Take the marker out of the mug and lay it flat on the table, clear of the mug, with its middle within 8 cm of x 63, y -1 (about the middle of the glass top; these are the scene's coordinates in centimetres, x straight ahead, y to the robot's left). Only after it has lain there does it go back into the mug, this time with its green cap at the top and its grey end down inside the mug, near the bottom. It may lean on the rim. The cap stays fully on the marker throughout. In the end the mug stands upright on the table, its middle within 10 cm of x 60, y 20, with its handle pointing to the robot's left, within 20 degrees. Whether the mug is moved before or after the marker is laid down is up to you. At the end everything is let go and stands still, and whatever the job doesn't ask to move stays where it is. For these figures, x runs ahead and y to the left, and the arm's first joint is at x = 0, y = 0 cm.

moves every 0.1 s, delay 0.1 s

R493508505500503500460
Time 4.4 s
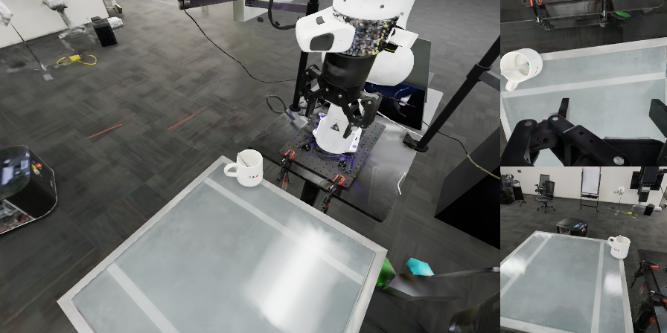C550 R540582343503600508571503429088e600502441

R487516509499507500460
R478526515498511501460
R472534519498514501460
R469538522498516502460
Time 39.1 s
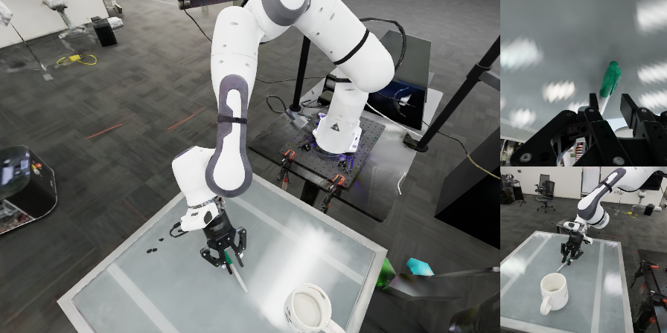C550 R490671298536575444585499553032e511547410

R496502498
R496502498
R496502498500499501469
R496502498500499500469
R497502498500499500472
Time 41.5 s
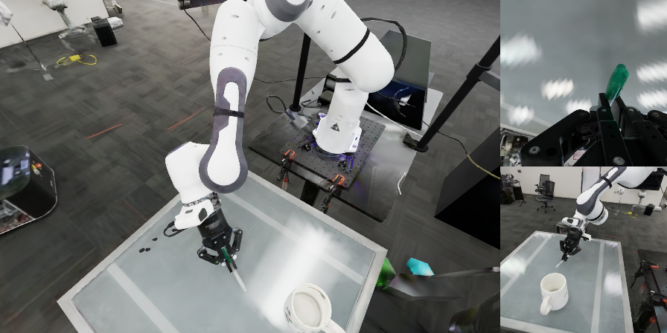C550 R488666296536574444584500554011e512545411

R504486503
R504486503
R502487503
R501490503
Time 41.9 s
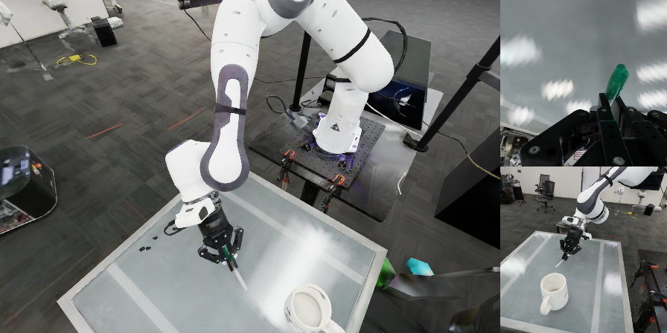C550 R489664297536574444584499554011e513543411

R500495502
R500499501
hold
R499502498
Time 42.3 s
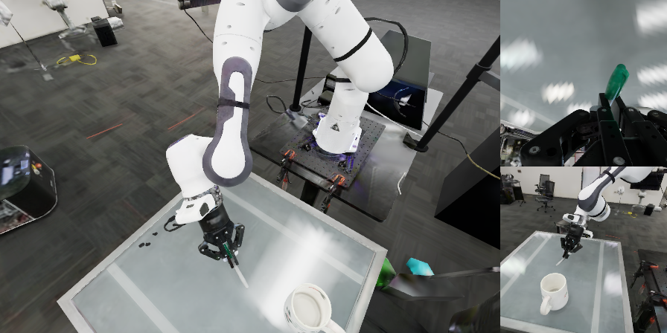C550 R490661298536575445585499553011e514540411

R498502498
R498502498
R498502498
R498502497
R498502497
R499502497
R499502497
R501496496503500502490
R503490495506500504490
R508478493512500508490
R513467493519499513490
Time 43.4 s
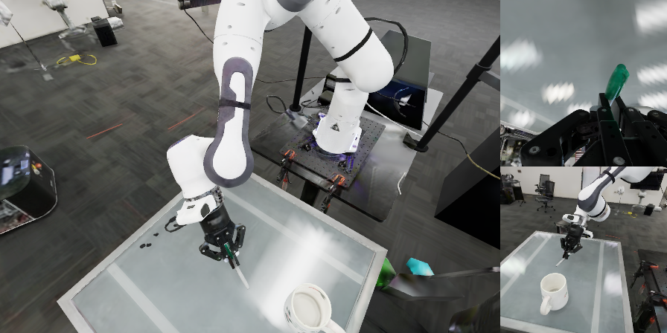C550 R490661297536576445585498553011e516539410

R516459495524499517490
R519454498527499519490
R521451502528499520490
R520451506529499519490
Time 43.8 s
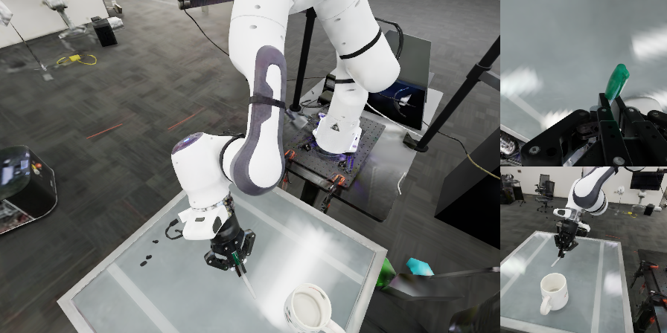C550 R496652290526588460585499553011e527528399

R521454507528500518490
R522457505527501518490
R524462500526501517490
R526467495525501517490
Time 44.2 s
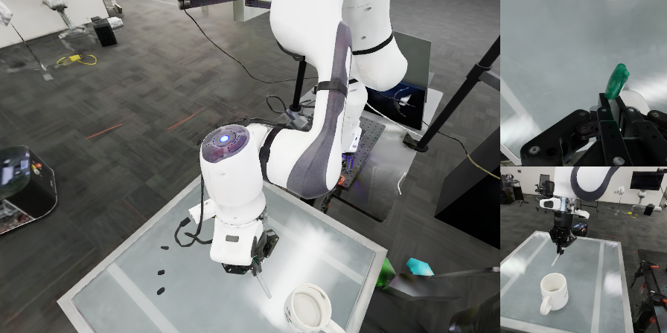C550 R505640288512598484584499554011e544517390

R518476496519501513490
R519481494517501513490
R519483493518501513490
R517486493517501512490
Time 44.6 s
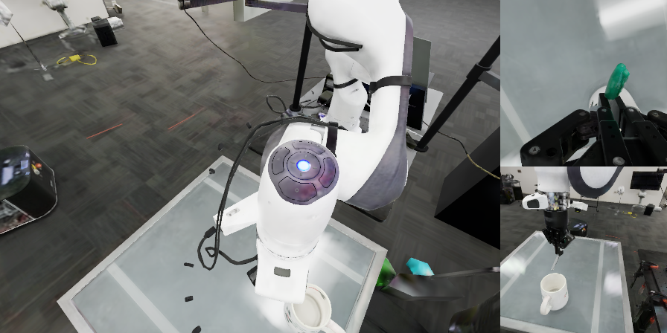C550 R515633285500600502584499554011e553515384

R520486488516501511490
R518490487514501510490
R514493487513501510490
R510496489511501509490
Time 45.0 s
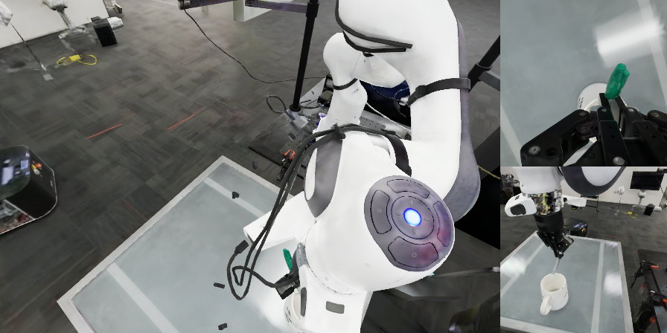C550 R524628282491598516584499554011e557516379

R506497490510501508490
R499498493507501506490
R497498494506501506490
R496498496506501506490
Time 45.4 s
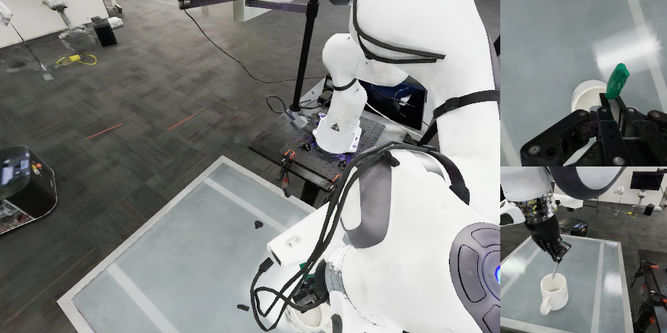C550 R529627279487596523584499554011e559519374

R497497497506501506490
R499497496506501506490
R500497495506501506490
R500497495506501506490
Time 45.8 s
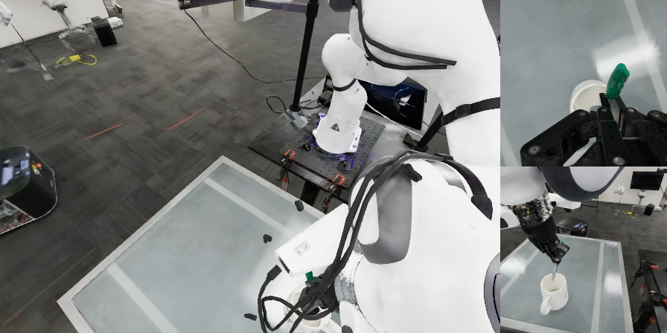C550 R531627278485595526584499554011e559521371

R497497496505501505490
R494498498504500505490
R491498500503500504490
R490499501503501504490
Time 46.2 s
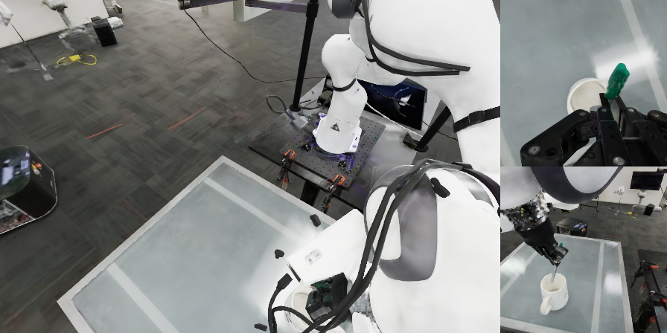C550 R533626276483594529584498554011e560522369

R491498501503501504490
R491498501502500504490
R494499500502500504490
R497500500
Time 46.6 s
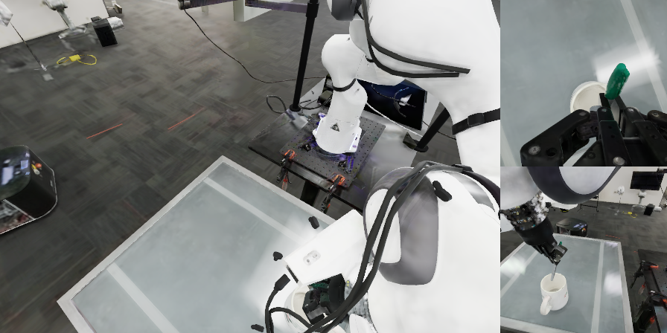C550 R531626277481594530584499554011e560523368

hold
hold
hold
hold
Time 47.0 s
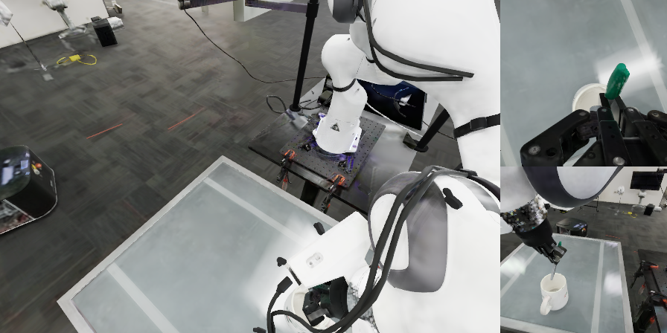C550 R531626276479593531584501554011e560524367

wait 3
R501510499
R502521497
R503535494
R504546491
R504551488
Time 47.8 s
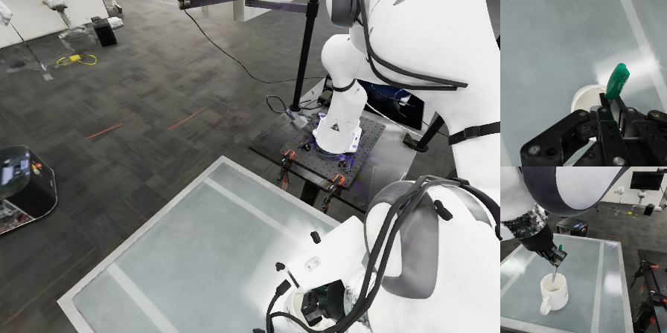C550 R531631277480592533585500553011e560525366

R503539489
R502533489
R501527490497500499490
R500524490497500500490
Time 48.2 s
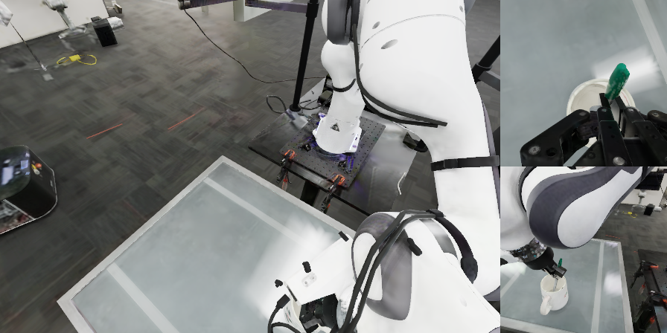C550 R532643276480592534585499553010e558531362

R500522491497500500490
R500520492497500500490
R501516492497500500490
R500513493497500500490
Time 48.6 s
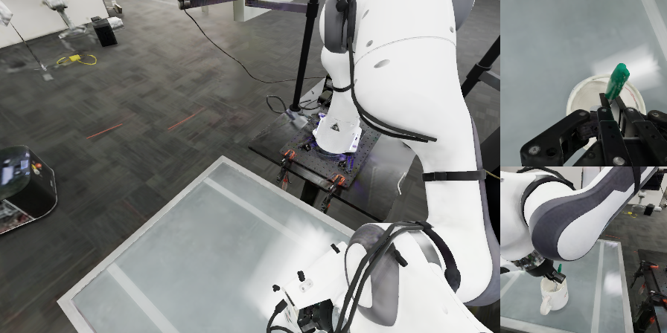C550 R532649275480592533585499553010e558533360

R500512493497499500490
R500511493
R500512493
R500513494
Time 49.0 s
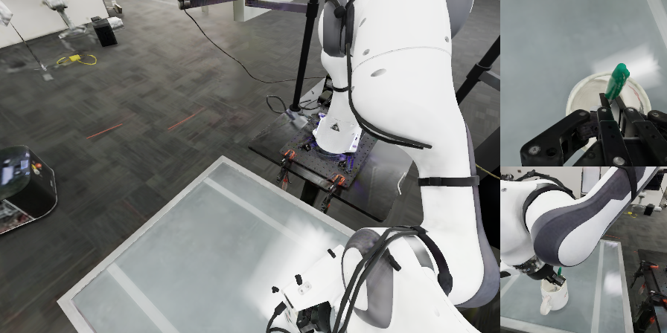C550 R532652275480592533585499553010e557535359

R500510494
R500507494
R500505494
R500503494
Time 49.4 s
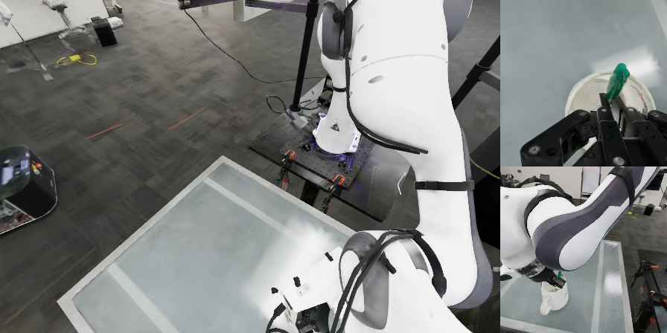C550 R532654275480592533585499553010e557536358

R500502495
R500502498
hold
hold
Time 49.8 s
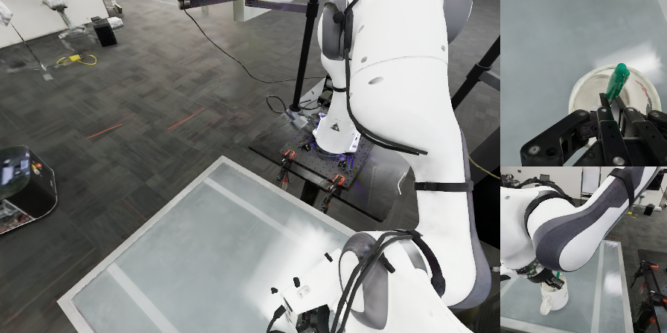C550 R532654273480593531584500554010e557536358

hold
R501500501500500500514
R501500501500500500512
R501500501500500500512
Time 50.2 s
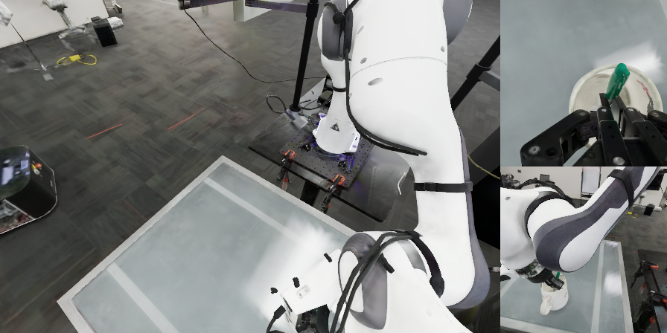C550 R532655273480593531584500554015e557536358

hold
hold
hold
hold
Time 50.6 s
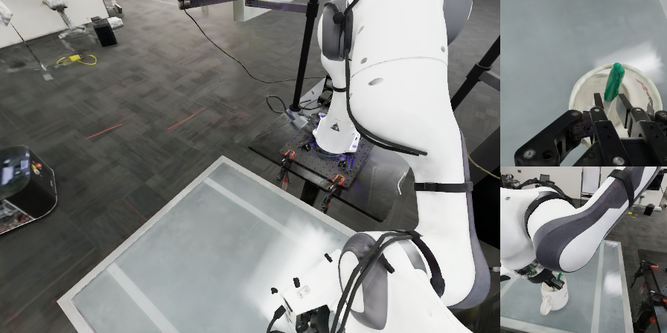C550 R532655273480593531584500554023e557536358

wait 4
R500489499
R501480498
R503459495
R505441493
R508427493
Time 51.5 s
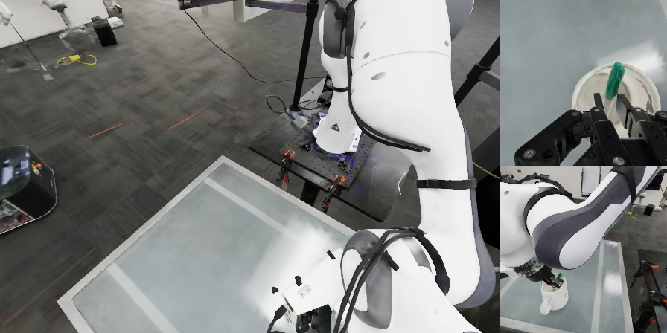C550 R532651272479593529584502554023e558534359

R512420494
R512431496503500497500
R511445498503500496500
R509468501503499495540
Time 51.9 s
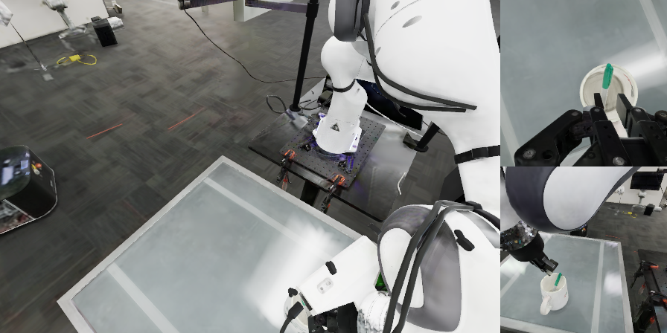C550 R533631269476593529585505553023e561529362

R507485502503499495540
R506495503503499495540
R506497504503499495540
R506497503503499495540
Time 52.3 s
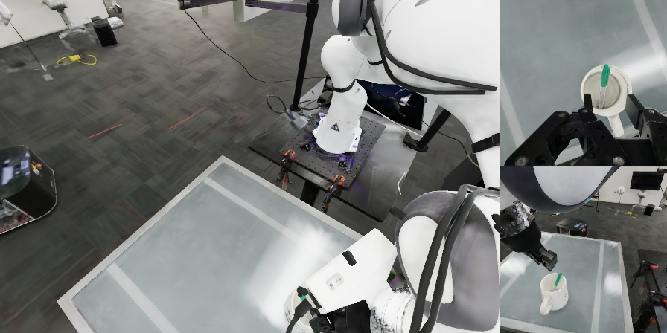C550 R534625268476593529585506553048e562527363

R506497503503499495536
R505497502502499496528
R503498500501500497519
R502499499501500498510
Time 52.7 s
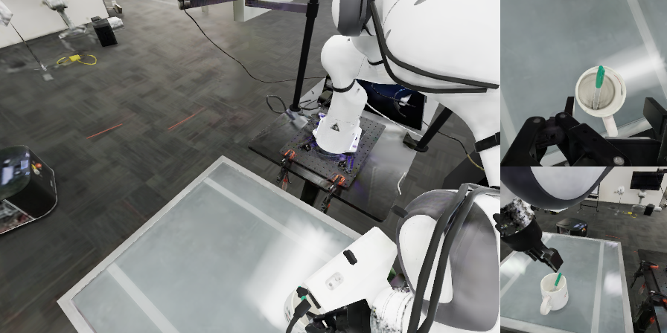C550 R535625269479593530585502553082e562527363

hold
R500502498
R500503498
R499502499
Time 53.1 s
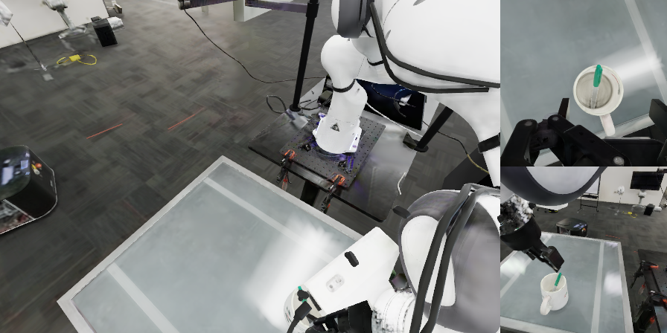C550 R535624269480593531584500554088e562528363

hold
hold
hold
hold
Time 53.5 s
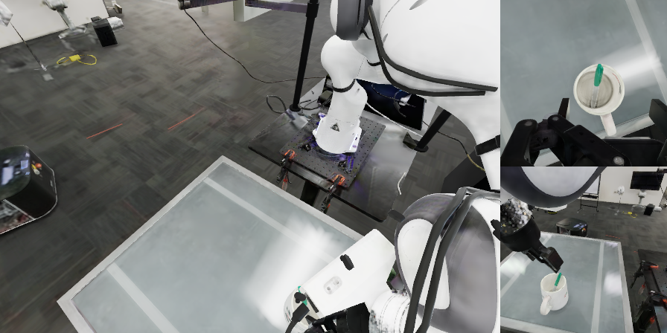C550 R535625269480593531585500553088e562528362

hold
hold
hold
hold
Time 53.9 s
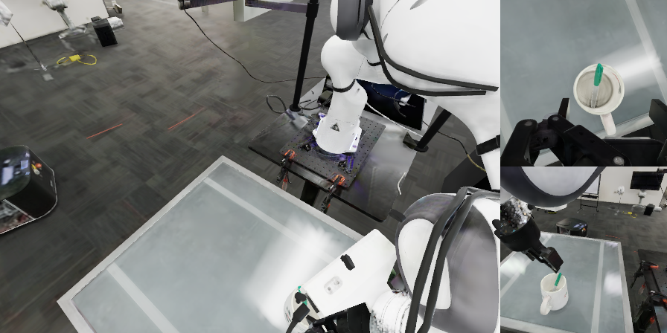C550 R535625269480593531585500553088e562528362

hold
hold
hold
hold
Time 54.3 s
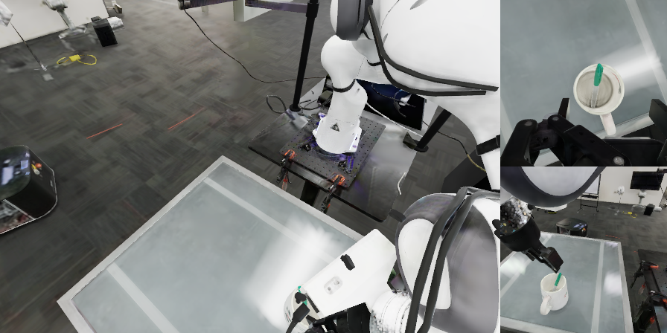C550 R535625269480593531585500553088e562528362

hold
hold
hold
hold
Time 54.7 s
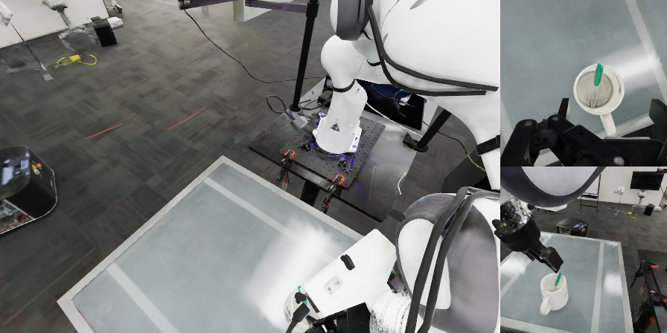C550 R535625269480593531585500553088e562528362

done
